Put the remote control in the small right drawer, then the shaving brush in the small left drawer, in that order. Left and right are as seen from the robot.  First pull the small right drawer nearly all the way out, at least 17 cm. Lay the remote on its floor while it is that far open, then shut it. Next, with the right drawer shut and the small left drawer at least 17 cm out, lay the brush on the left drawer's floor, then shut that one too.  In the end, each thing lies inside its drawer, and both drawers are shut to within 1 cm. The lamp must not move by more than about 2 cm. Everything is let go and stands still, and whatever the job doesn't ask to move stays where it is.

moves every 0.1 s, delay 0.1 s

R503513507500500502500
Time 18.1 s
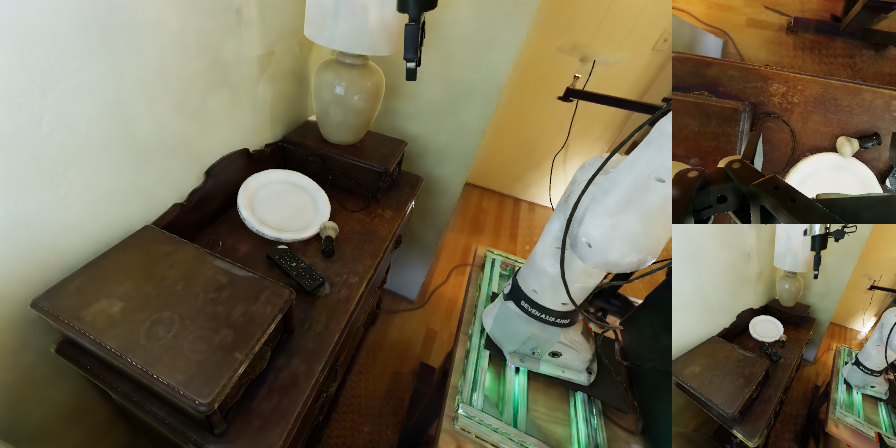C540 R548551434520598501473507404089e620486350

R507525515501500505500
R509533519501500506500
R512539522501500507500
R512540523501499508500
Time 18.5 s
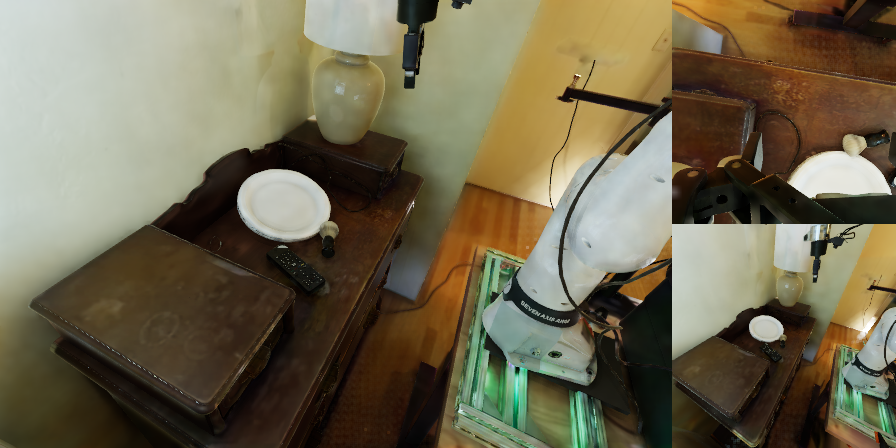C540 R550559438517599501471506404089e621486351

R511540522502499509500
R511540522502499510500
R511541521502499510500
R510540521501499510500
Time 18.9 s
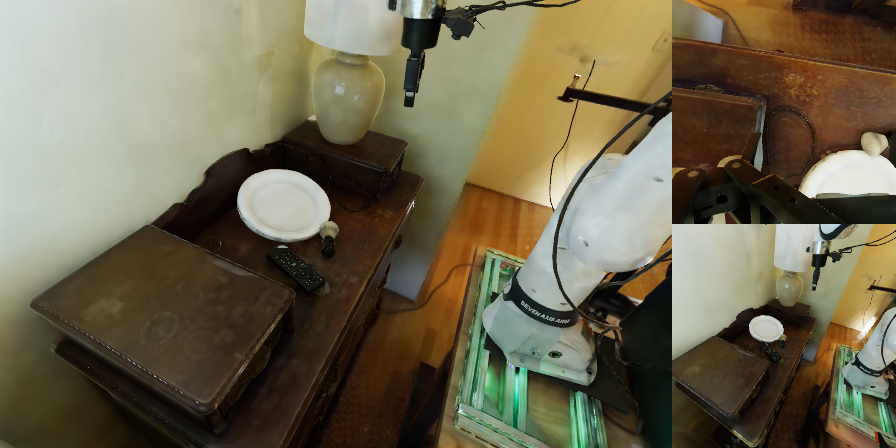C540 R553569445511599503471506405089e622486351

R510540521501500510500
R509540522501500511500
R508540522501500510500
R509540523502500510500
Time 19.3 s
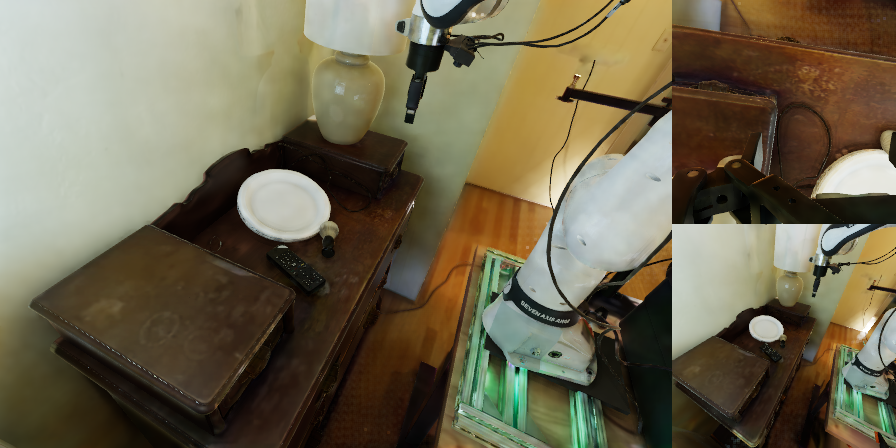C540 R557581452503600505470505405089e622486353

R509540523502501510500
R508540523502501511500
R509540524502501511500
R510540526503501511500
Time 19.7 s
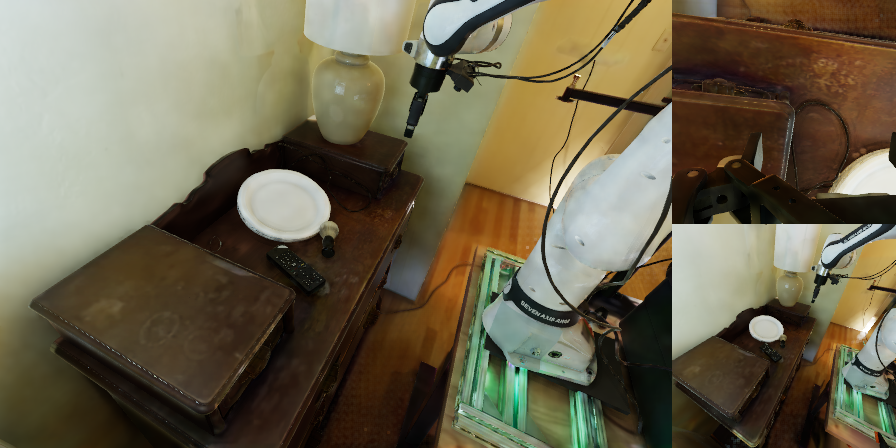C540 R560593458494600506468504405089e620486357

R510539526503501510500
R511540527503502510500
R510540527503502510500
R509539527504502510500
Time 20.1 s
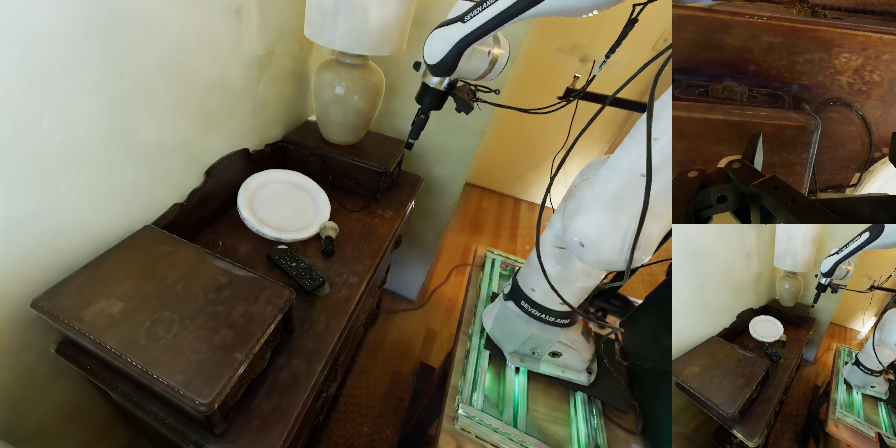C540 R564605465483598508466502406089e615486363

R510540529505502509500
R510540530505503509500
R512540530505503508500
R513539533505503508500
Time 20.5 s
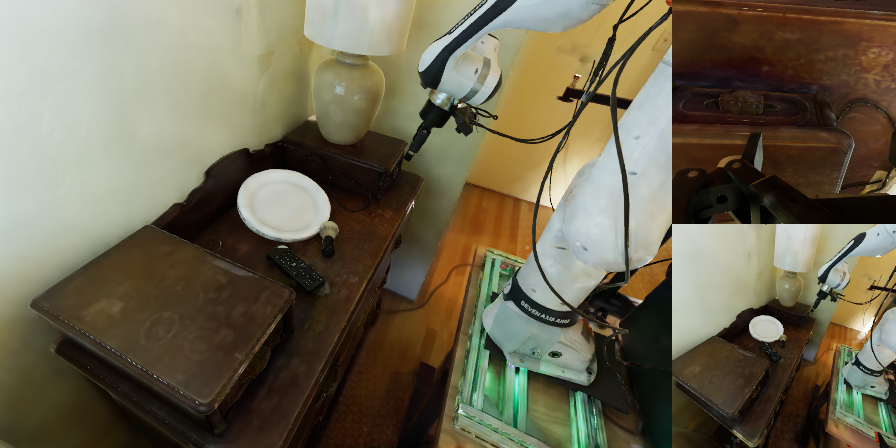C540 R567617471472595511462500407089e606488370

R513539536506503508500
R514538538506503508500
R512538537505503507500
R508537534504502507500
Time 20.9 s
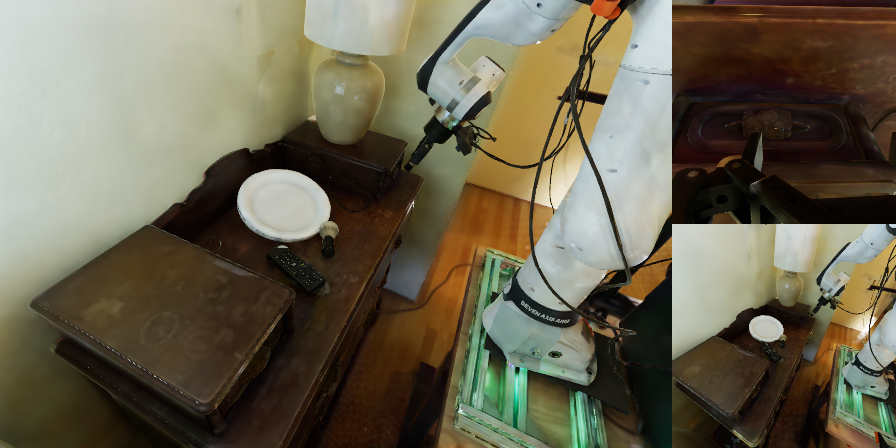C540 R571628478464592517458500409089e595493380

R503526527503501506500
R496523524503500505500
R492519522503500504500
R490515519503500504500
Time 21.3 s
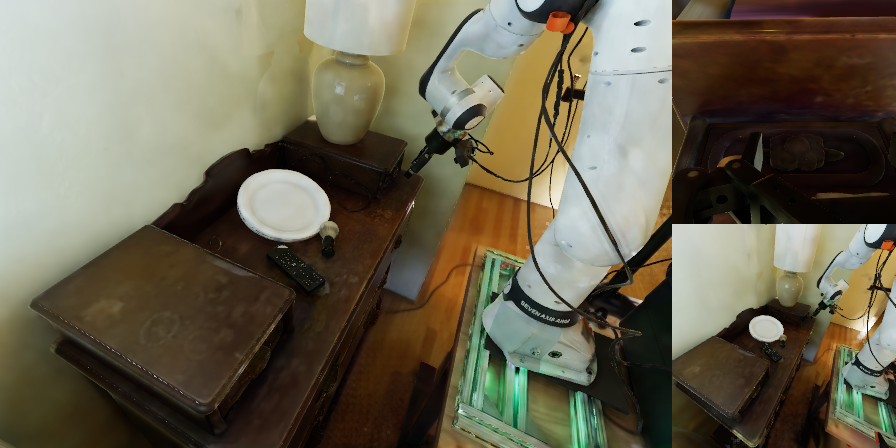C540 R574637484460589519456499410089e589499389

R489513516502499503500
R489512514
R490510513
R491508513
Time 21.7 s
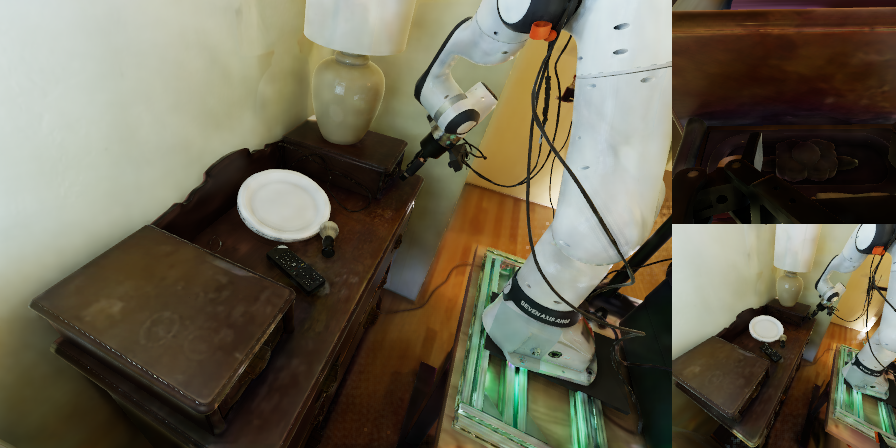C540 R571642487458589520456499410089e587502393

R491507512
R493505511
R493505510
R493505509
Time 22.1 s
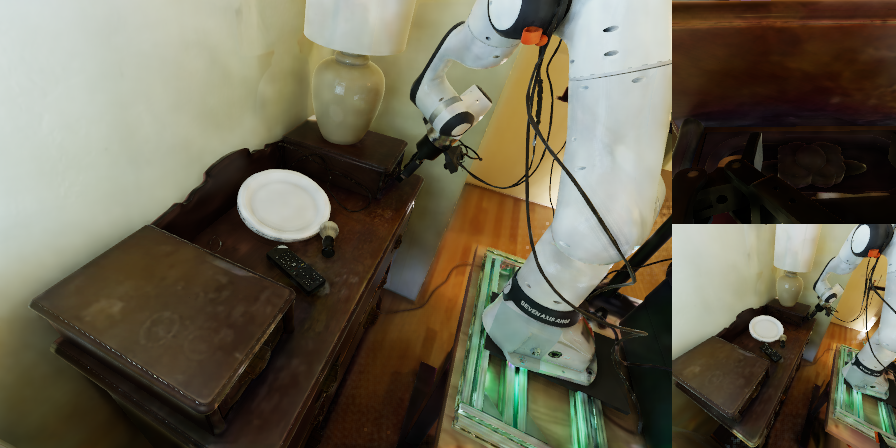C540 R569644488458589520456499410089e585504395

R493504509
R495503508
R496501508
R497500507
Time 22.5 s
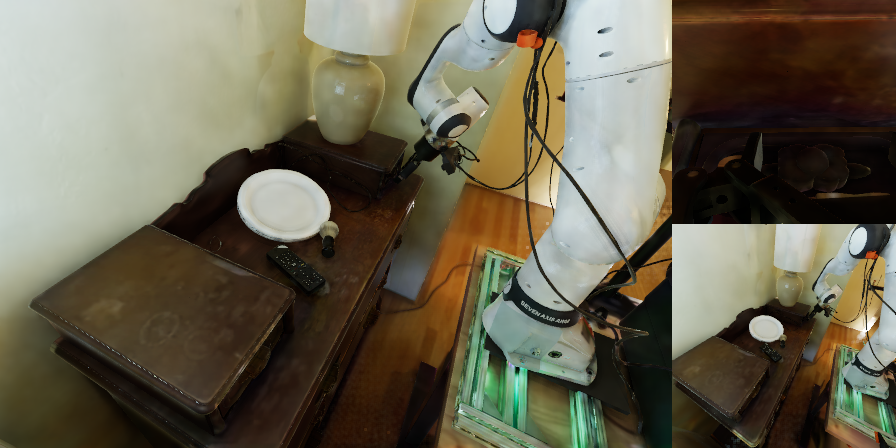C540 R568646489458589519456499410089e584506396

R497499507
R497498506
R497498506
R498499505
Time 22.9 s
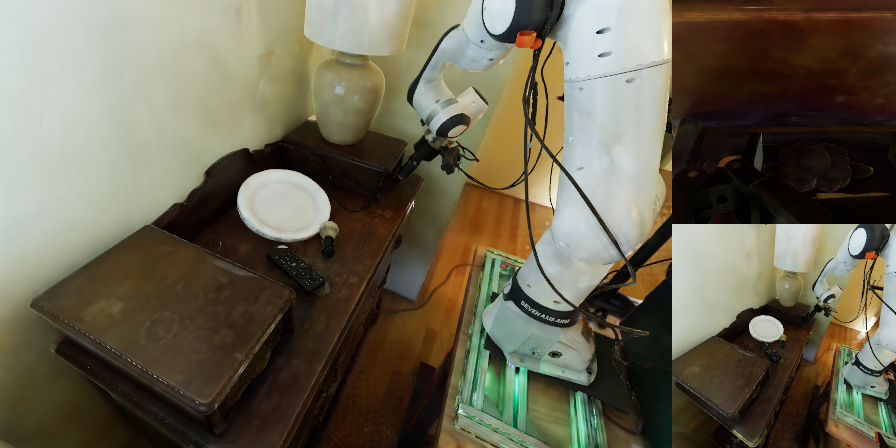C540 R568646489458589520456499410089e584506396

R499500503
hold
hold
hold
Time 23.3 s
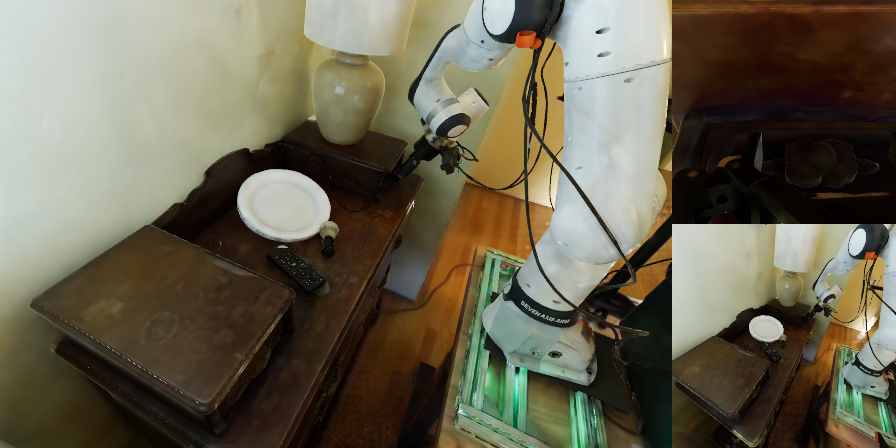C540 R568645490457588521456500410089e584506397

hold
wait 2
R498499503500501500477
R495499506500501500477
R495499506500501500460
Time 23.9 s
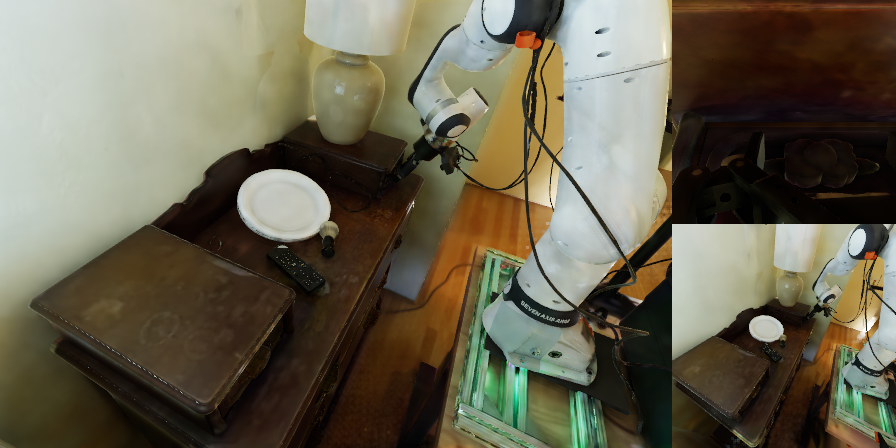C540 R567645491457588521457500410081e584506397

R496500504500501500460
R498501502500501500460
R498501500499501500460
R498500501500501500460
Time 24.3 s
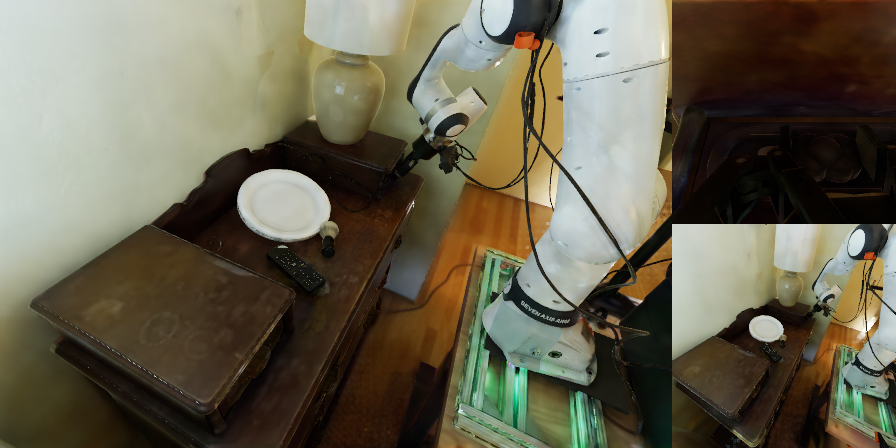C540 R567645492456587521457500410051e584507397

R498500501500501500460
R498500501500501500460
R498500501
R498500501
R498500501
R498500501
R509500495
R521500490
R534500483
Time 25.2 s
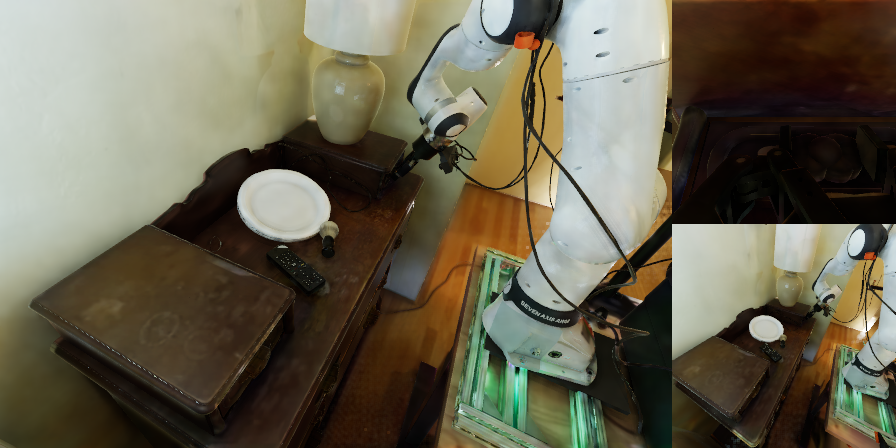C540 R567645492456587521457500410051e584506397

R547500477
R556500473
R560500471
R561500470
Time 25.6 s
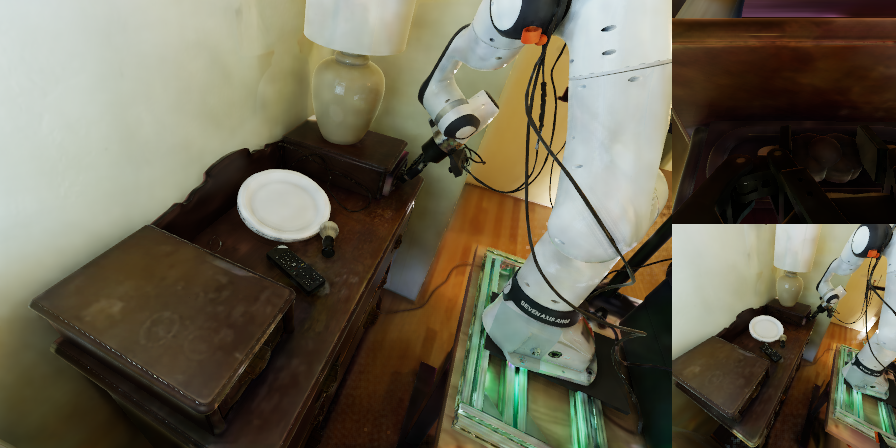C540 R575645488455587521457500410051e588504396

R559500471
R558500471
R558500472
R557500472499501497490
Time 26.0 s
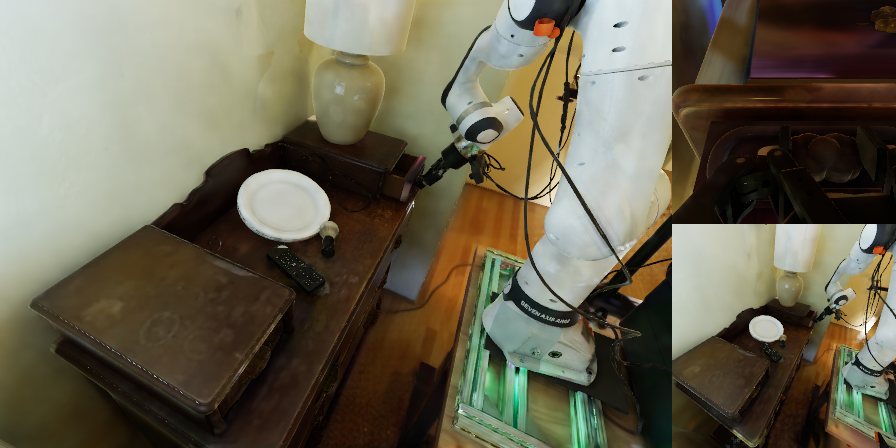C540 R588645481455586522457500410051e593501395

R556500472499501497490
R553500474498501497490
R549500476498501497490
R543500479498501497490
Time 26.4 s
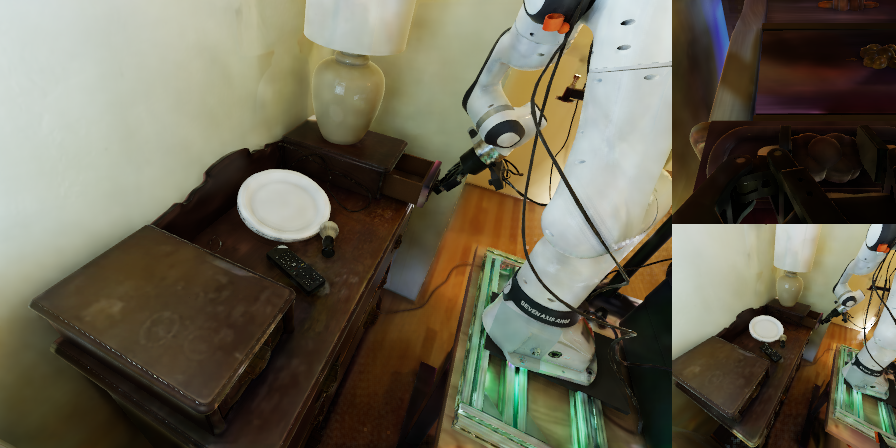C540 R601645475454586522457500410051e598499393

R535500482499501497490
R530500485499501497490
R527500486499501497490
R525500487498501497490
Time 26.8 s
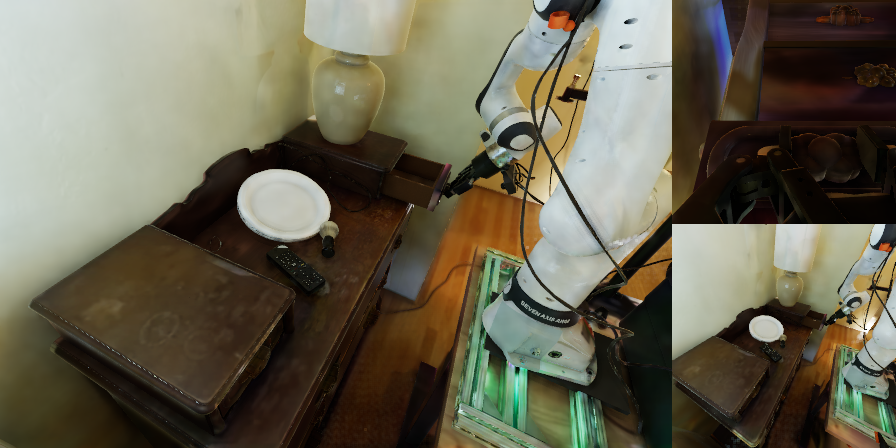C540 R608645472454586522457500410051e601498393

R525500487498501497490
R524500487498501497490
R524500488498501497490
R524500488498501497490
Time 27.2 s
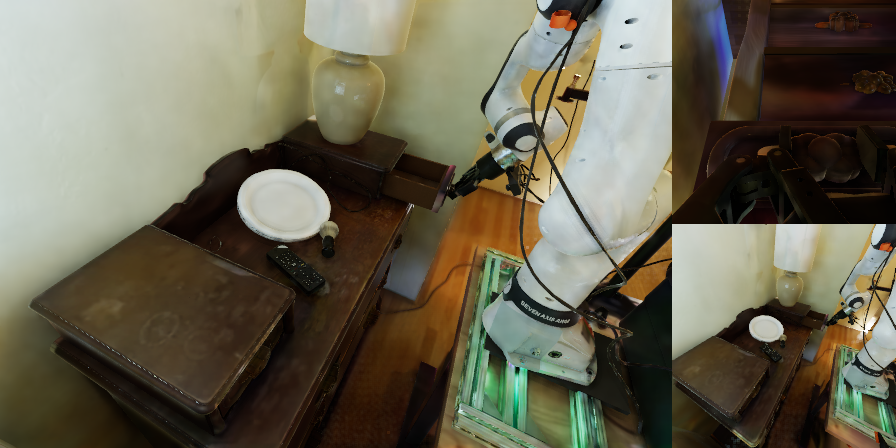C540 R611645470454586522457500410051e602498393

R521500489498501497490
R519500490498501497490
R516500491498501497490
R515500492498501497522
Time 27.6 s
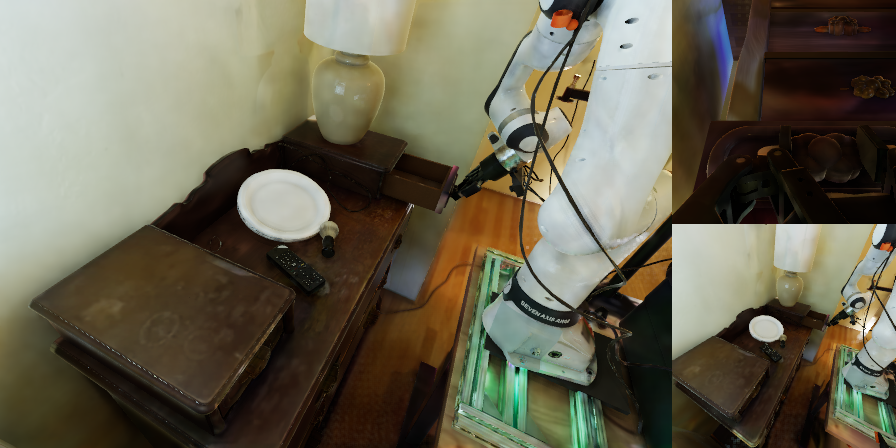C540 R613645469454586522457500410051e603498392

R515500492498501497522
R514500492498501497522
R513500492498501497514
R506500493
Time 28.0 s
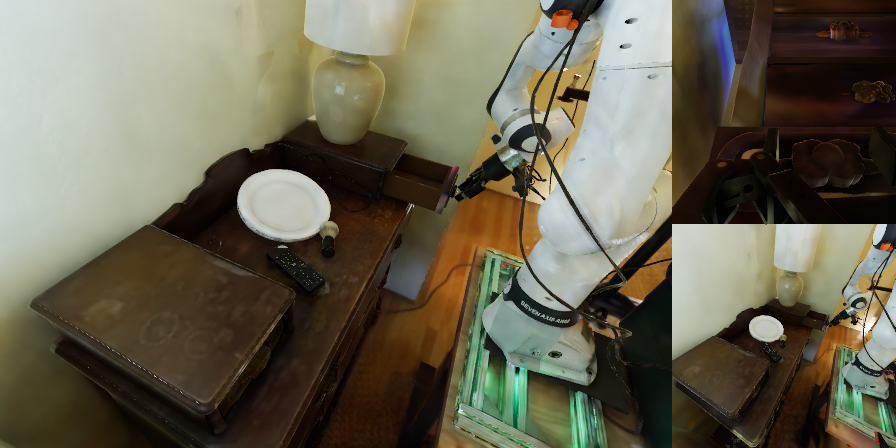C540 R616645469456587522456501410070e603498393

R500500494
R496499497
R495498498
R495497500
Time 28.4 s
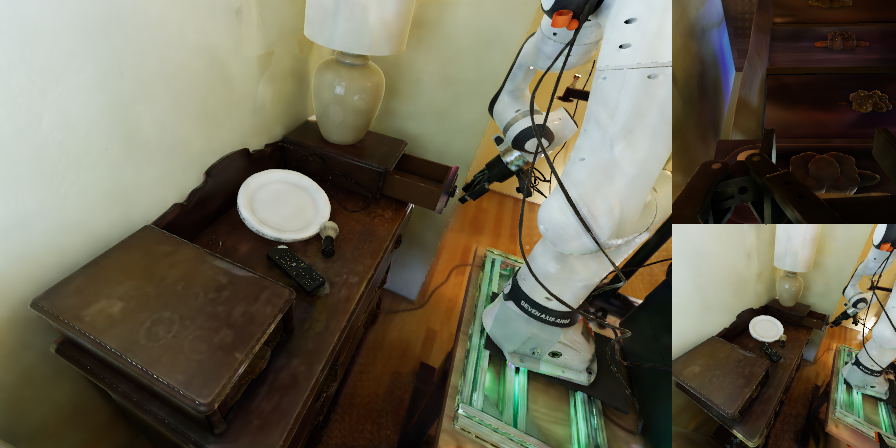C540 R617646467457588521456500410072e604498392

R496497500
R497497500
R499498500
hold
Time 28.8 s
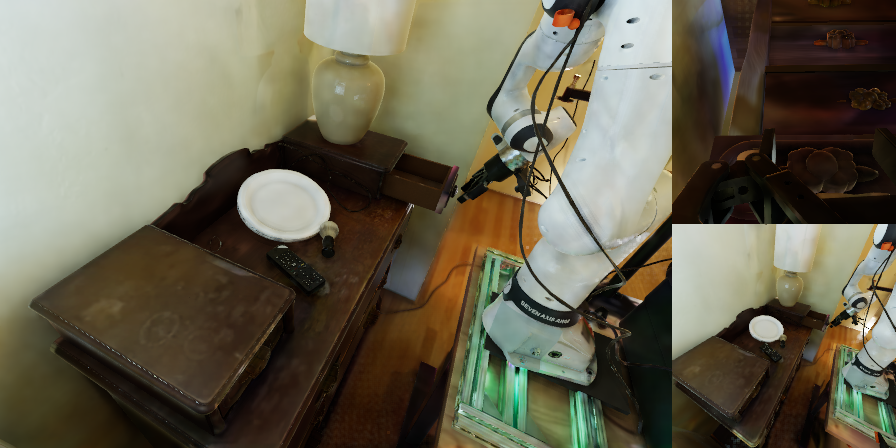C540 R616645467457588521456500410072e604497392

hold
hold
hold
R501488498500498499500
R501475497499497497500
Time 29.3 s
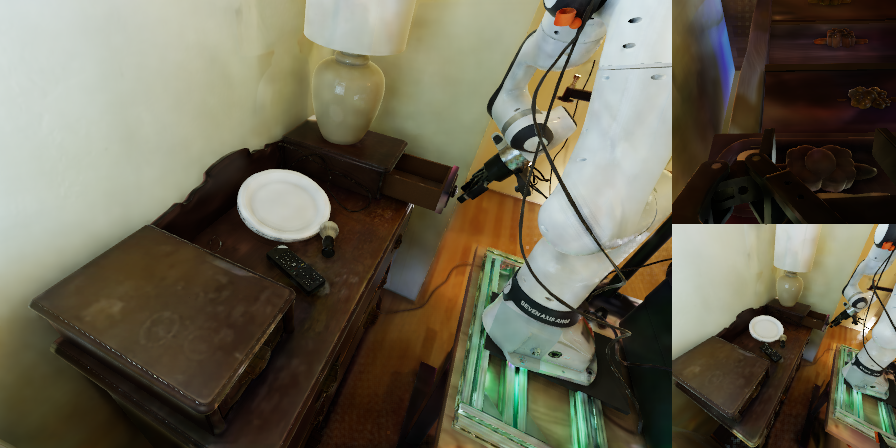C540 R616645467457588521456500410072e604497391

R496462493499496496500
R490453489499496496500
R481453483499497497500
R474456478499497497500
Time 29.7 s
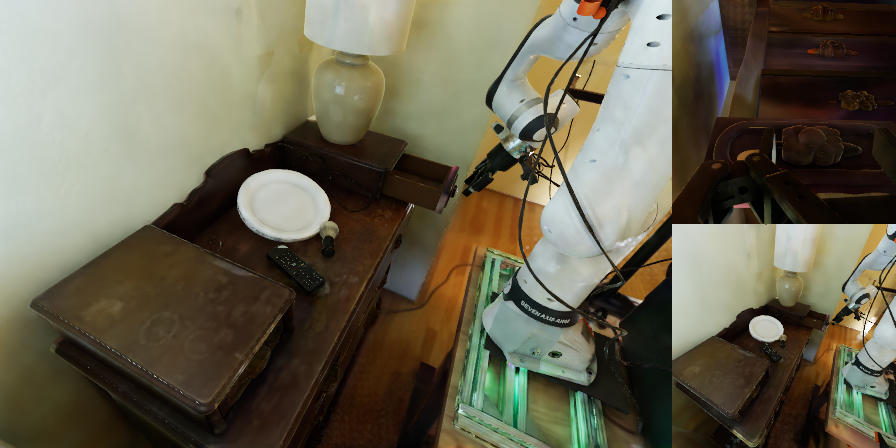C540 R617636466462591516460500408072e608492382

R466468475499500497500
R459478474499502497500
R454489474498503497512
R453495475498504496512
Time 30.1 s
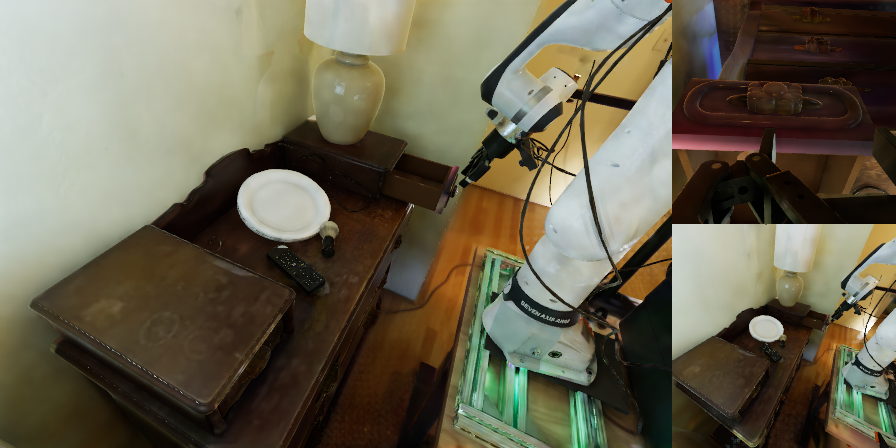C540 R608627460467593514461500408073e616487367

R454499477497505495510
R456501478497505495500
R457502479497505495500
R458502480497505495500
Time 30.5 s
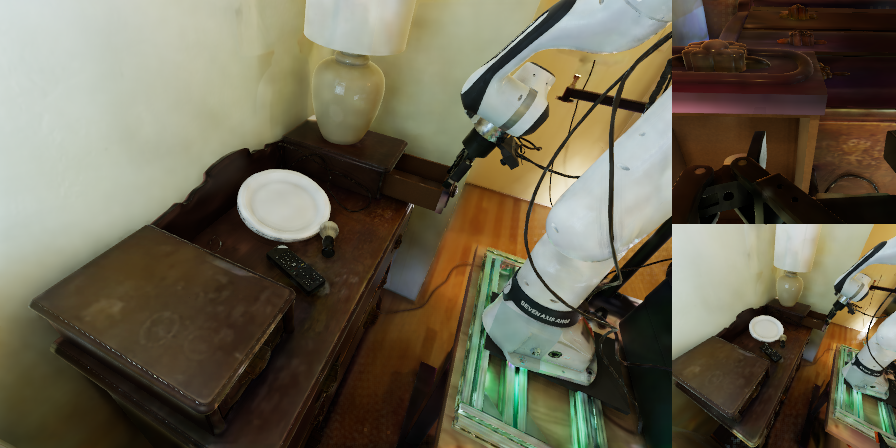C540 R593626453472595513458500409084e618486360

R459502480496505495500
R459503480496506494500
R460503480496506494500
R460504480496506494500
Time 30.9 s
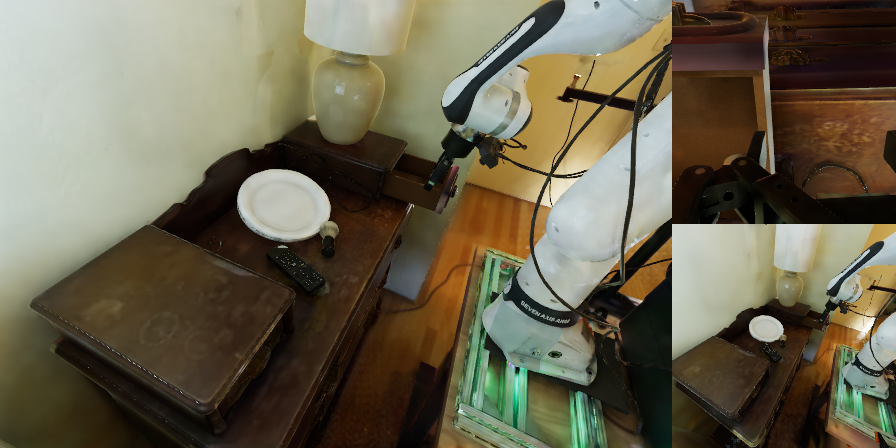C540 R579625448477597511454499411084e616486358

R462504480496506494500
R463505480495506494500
R464505480495506494500
R464506479495506494500
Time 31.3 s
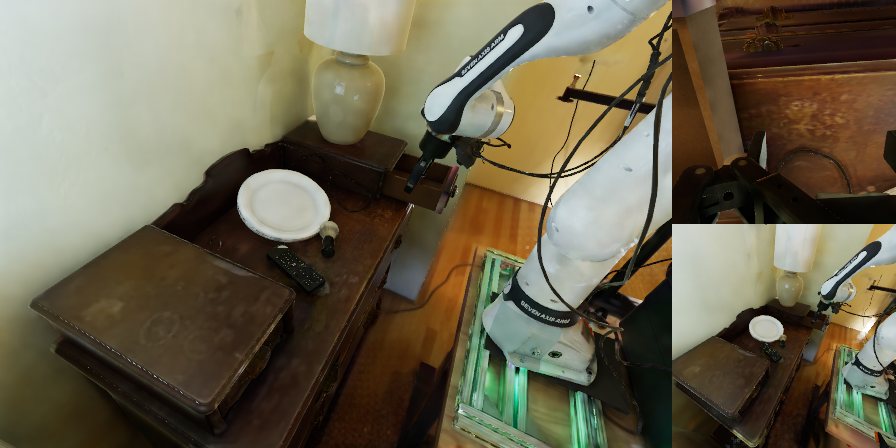C540 R563625441483598510450500414084e613485356

R464506479495506494500
R463507477494505495500
R462507476494505495500
R461508476494505495500
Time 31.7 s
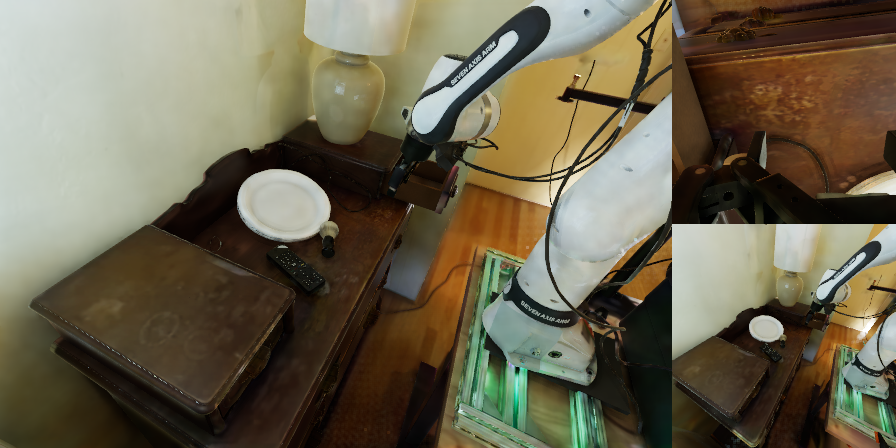C540 R553624435487599510446501416084e610485355

R461508474494506495500
R461509473494506495500
R462510472495505496500
R463510471495505496500
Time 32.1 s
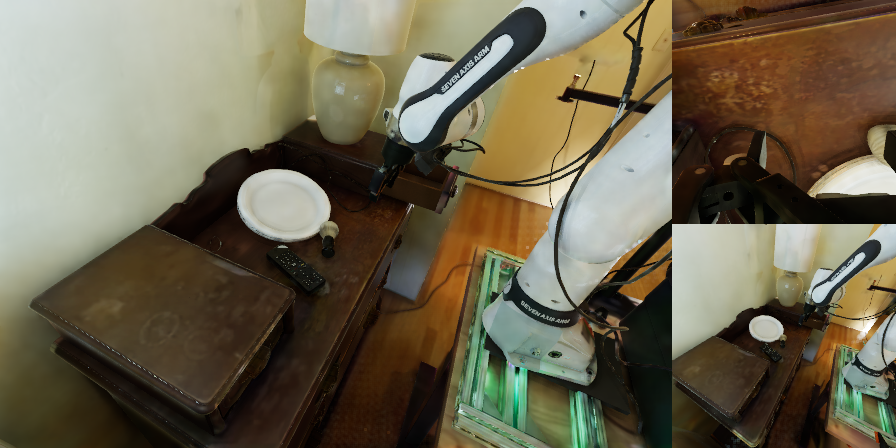C540 R541624427489599510442501418084e608485354

R464510469496505497500
R464510468496506497500
R465510467497506498500
R465510466497506498500
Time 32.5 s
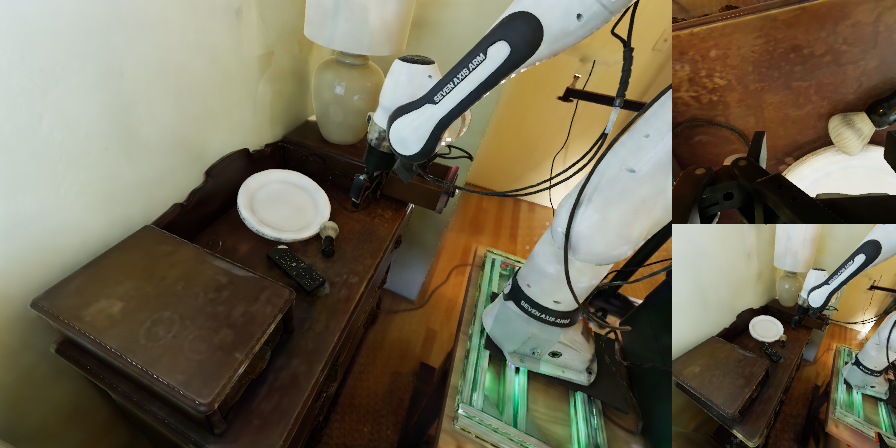C540 R530624418489599510439501421084e605486353

R466510466498505499500
R466510465499505500500
R466510464499505500500
R466510464499506500500
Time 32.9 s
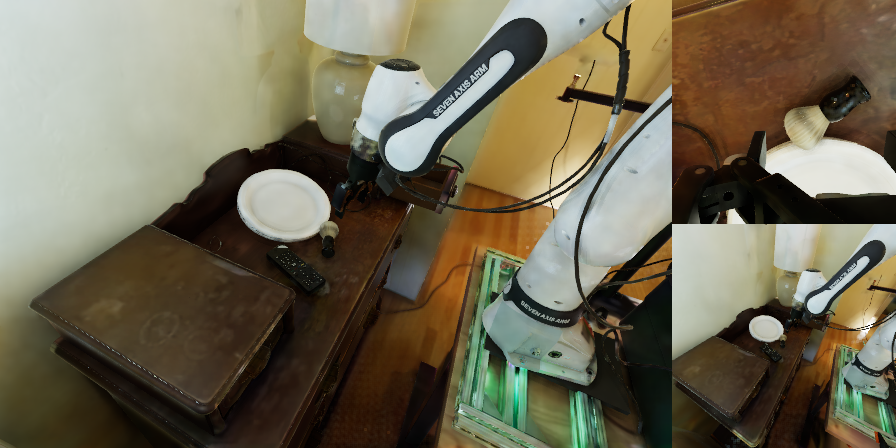C540 R520624407488599512435501424084e603486352

R466511463499506501500
R465511464499506501500
R466512464499505501500
R465518466499505500500
